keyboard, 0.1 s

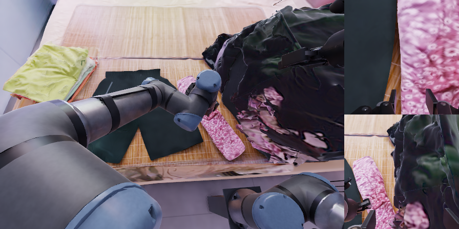R 347 327 321, -4 87 48, 100 1 7, 87. L 164 688 335, 15 99 8, 86 -17 48, 43. Camera 754, 2 89 45, 100 -2 0

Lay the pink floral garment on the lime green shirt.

L> f3
